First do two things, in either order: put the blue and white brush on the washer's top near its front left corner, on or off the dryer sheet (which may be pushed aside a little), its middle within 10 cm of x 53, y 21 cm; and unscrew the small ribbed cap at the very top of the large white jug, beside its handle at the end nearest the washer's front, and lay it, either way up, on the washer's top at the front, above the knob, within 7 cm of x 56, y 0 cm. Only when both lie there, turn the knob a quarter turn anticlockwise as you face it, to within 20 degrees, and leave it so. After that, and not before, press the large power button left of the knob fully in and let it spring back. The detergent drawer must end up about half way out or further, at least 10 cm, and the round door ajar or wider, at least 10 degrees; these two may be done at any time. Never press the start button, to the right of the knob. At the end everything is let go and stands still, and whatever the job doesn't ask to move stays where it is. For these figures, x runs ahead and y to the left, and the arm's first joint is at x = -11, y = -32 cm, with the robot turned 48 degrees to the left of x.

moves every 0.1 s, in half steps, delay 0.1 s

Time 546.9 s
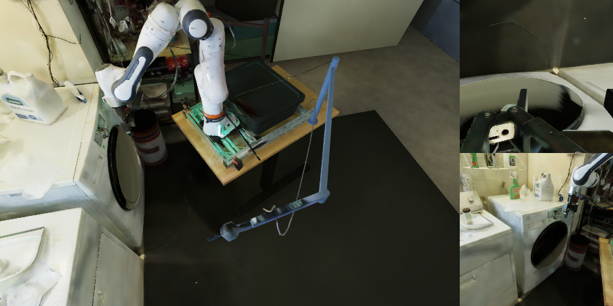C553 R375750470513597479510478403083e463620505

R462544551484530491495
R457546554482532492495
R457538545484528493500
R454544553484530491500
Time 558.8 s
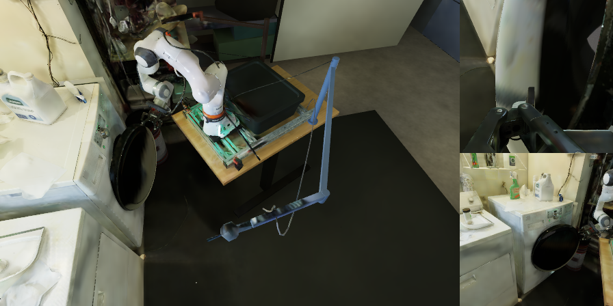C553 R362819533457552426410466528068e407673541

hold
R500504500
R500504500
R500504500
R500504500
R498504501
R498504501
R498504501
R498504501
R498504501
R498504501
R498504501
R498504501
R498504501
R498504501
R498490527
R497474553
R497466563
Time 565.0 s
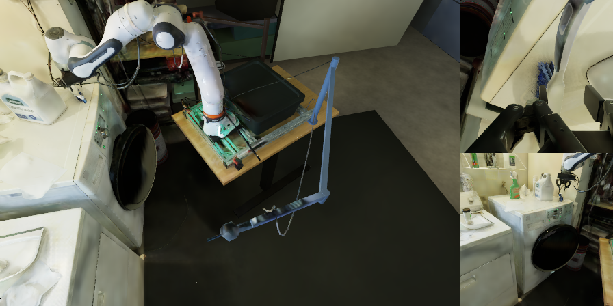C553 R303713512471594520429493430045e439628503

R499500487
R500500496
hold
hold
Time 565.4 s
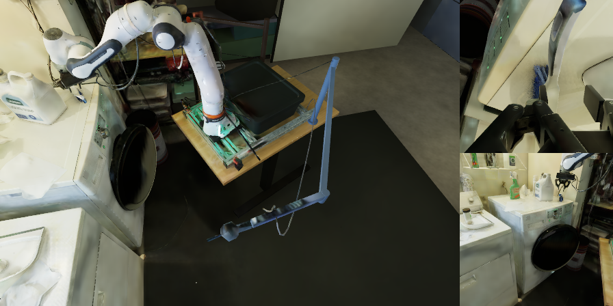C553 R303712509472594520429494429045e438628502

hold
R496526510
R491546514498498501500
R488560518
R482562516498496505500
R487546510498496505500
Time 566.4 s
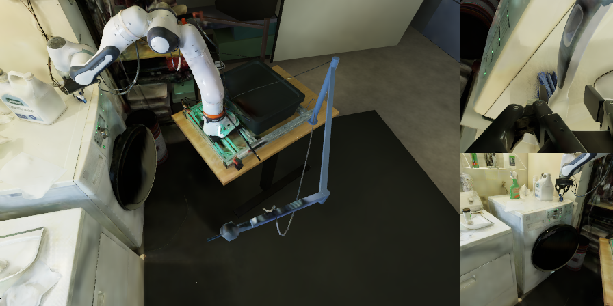C553 R300723513473594521429495430045e433631502

R497524503495496504500
R494524502495496504500
R494522502495496504500
R496518501495496504500
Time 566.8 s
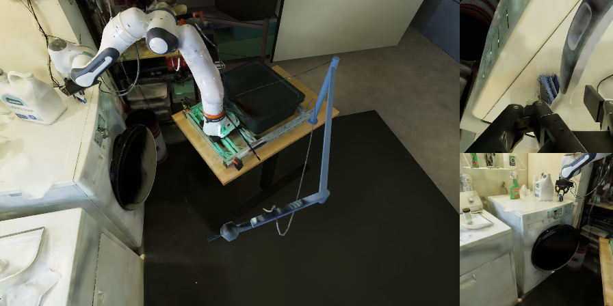C553 R300726514473594521429495430045e432632502

R496516500497496503500
R496510500498496505460
R496506500496496506460
R497504499496496506460
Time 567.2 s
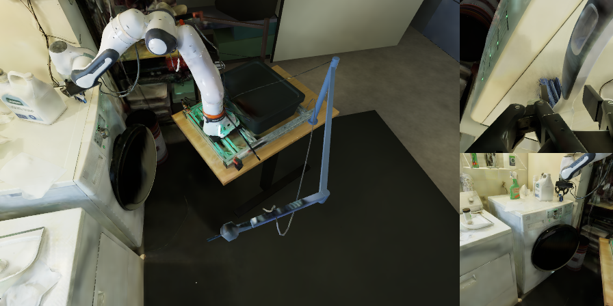C553 R299728514473594521429495430043e431633502

R497502499498496505466
R499504498497496503476
R499504498497496503482
R500504500497496503482
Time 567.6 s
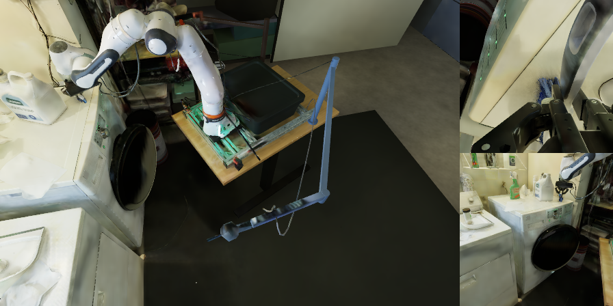C553 R299728514473594521429495430018e431633502

R502504499497496503482
R504504500
R508504499
R510504498
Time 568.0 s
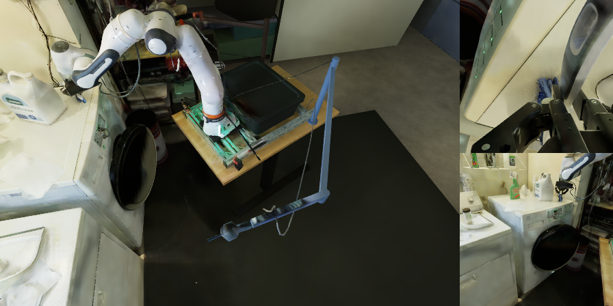C553 R298728514470593519430492429018e431633502

R510504498
R510504498
R510504498
R510504498
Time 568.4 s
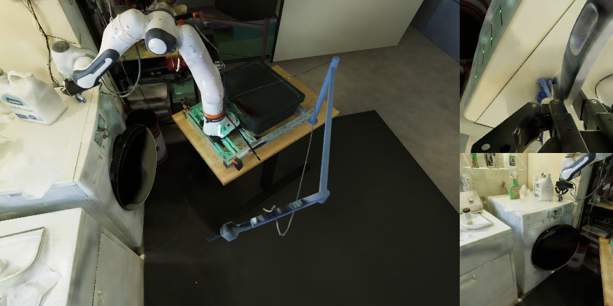C553 R298728514470593519430492429018e431633502

R510504498
R510504498
R510504498
R508504499
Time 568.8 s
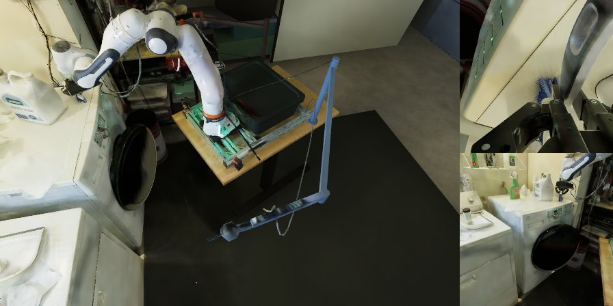C553 R298728514469593519430492429018e431633503

R507504497
R507504497
R530474490
R554444483
R568438460
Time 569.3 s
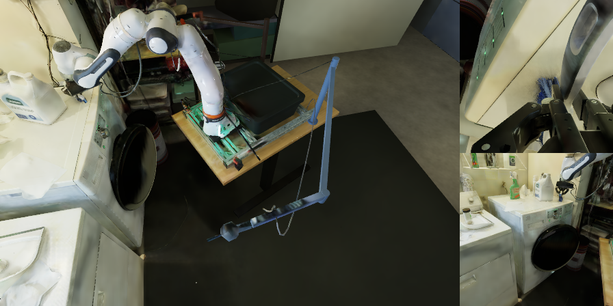C553 R300728514470594519430492429018e433632503

R572434442
R567442435
R563454432
R559464432
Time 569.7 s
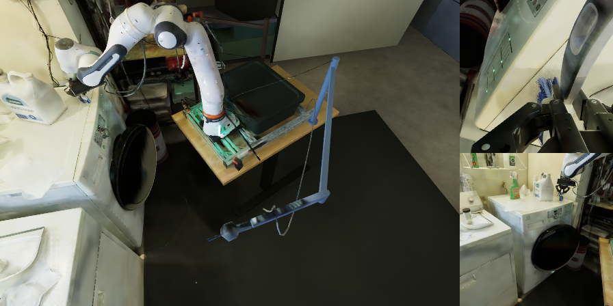C553 R309723505471594516431491428018e441627502

R554468431505502502490
R539470452505502502490
R537470451505504502490
R538468449506504504490
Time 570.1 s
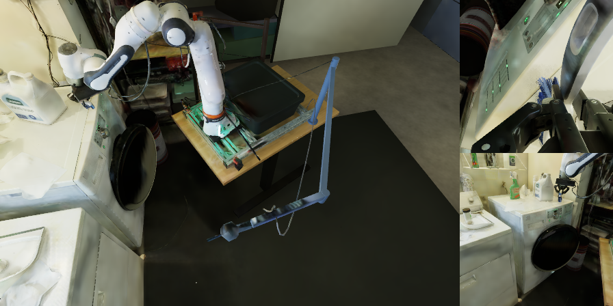C553 R317722494472595515432492427018e448624502

R541468436506504504490
R532468451506504504490
R528466446506504504490
R522466442506504504490
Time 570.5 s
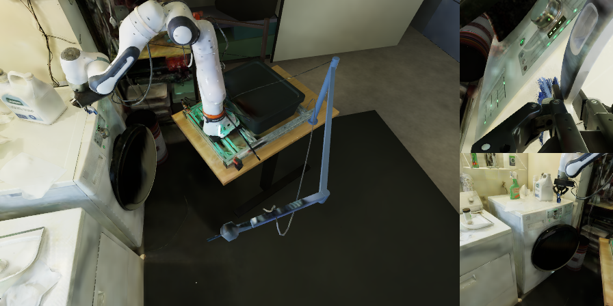C553 R324722484472595515433492426018e452623501

R522466435506504504490
R513468424506504504490
R506468418504504505490
R498468423504504505490
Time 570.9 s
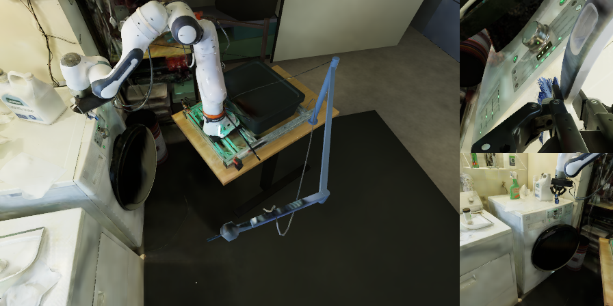C553 R328721475472595515433492426018e454622500

R482468421507500506490
R466466419507496506490
R458470426507496506490
R444474423506496504490
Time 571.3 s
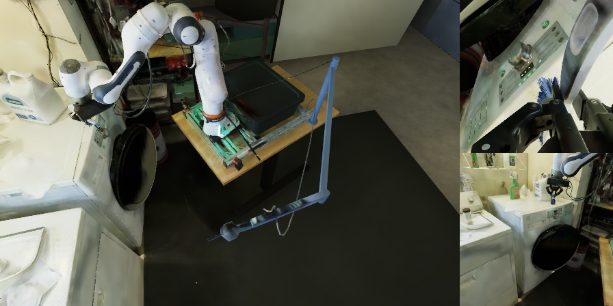C553 R331720460471595514436492424018e454622498

R434480421506496504490
R427480419506496504490
R419482416506494504490
R414482414506494504490
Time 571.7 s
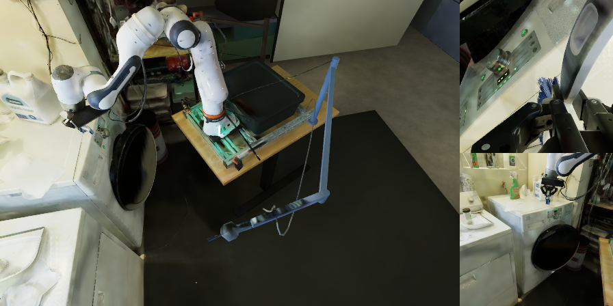C553 R328720449470595512440492420018e449625494

R410482413506494504490
R423482436506496504490
R420482435506494504490
R417482432506494504490
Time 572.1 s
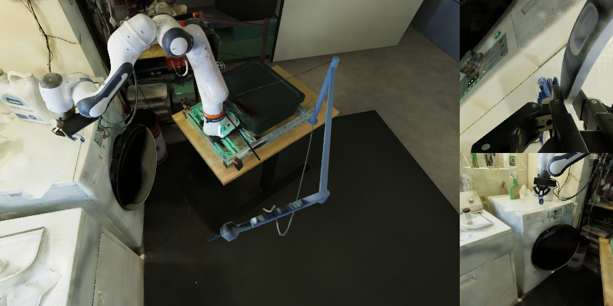C553 R321720438470595511443491418018e441629489

R413480421506492504490
R424480433506494504490
R423484430506492504490
R421486430506492504490
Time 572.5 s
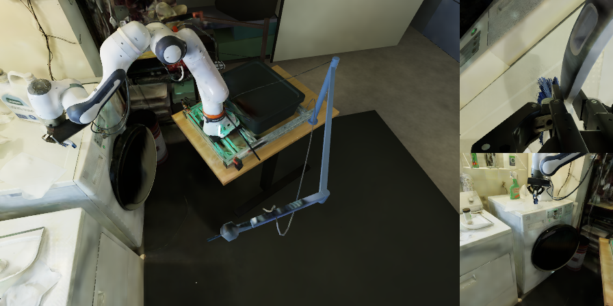C553 R315720430469595510446492416018e435634484

R420486428504492505490
R432486441504494505490
R442500456
R451510468
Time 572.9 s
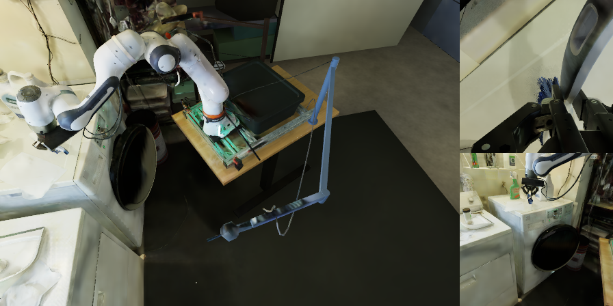C553 R308721420468594509451492413018e428641479

R458514476
R461512479
R465506482
R466500484504500505490
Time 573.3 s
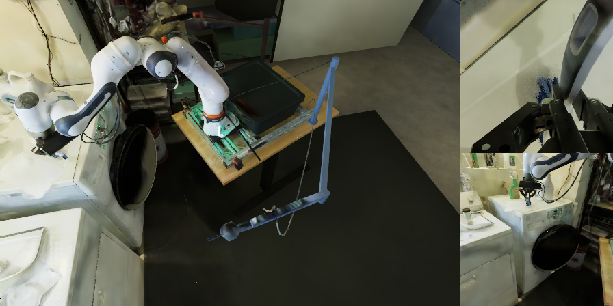C553 R306726418469595509451492413018e425645477

R468494485504500505490
R470496488504502505490
R472500489504502505490
R473504491504502505490
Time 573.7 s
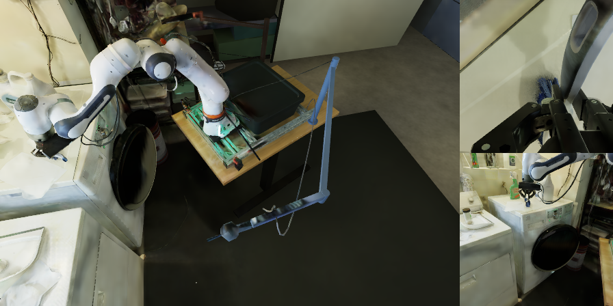C553 R305728417469595509452492413018e424647476

R473502491504502505490
R474500493504502505490
R474500493504502505490
R474500493504502505490
R474500493504502505490
R474500493504502505490
R476500492502502506490
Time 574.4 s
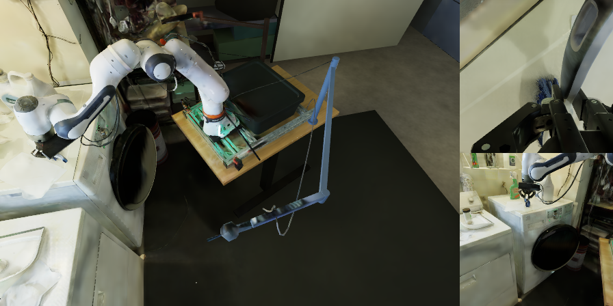C553 R304728417469595509452493413018e423647476

R476500494502502506490
R479500495502502506490
R479500495502502506490
R479500495502502506528
R479500495502502506528
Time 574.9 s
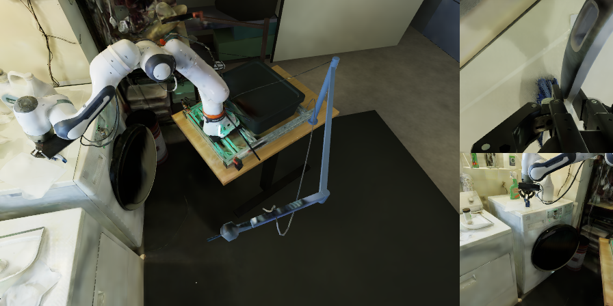C553 R304728416469595509452493413018e423648476

R479500495502502506528
R478492494502502506520
R480482493500502506511
R487480494
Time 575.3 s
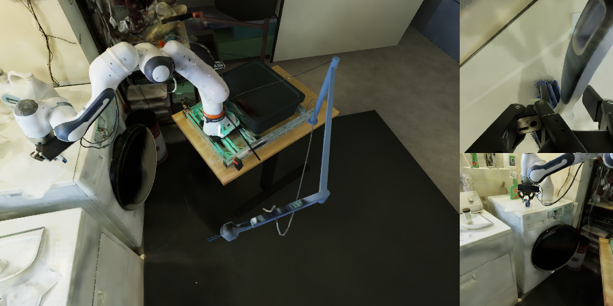C553 R302731416468594510452493413044e422649475

R495484498
R501492502
R504498505
R506502504
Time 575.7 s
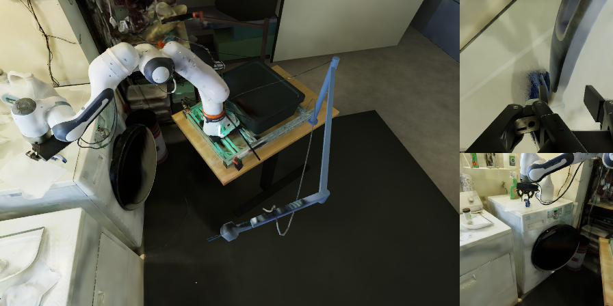C553 R301728415466594510452492413046e422650474

R506502504
R506502504
R506502504
R516462502
R526420500
R520390522503504501500
R510374548506506504500
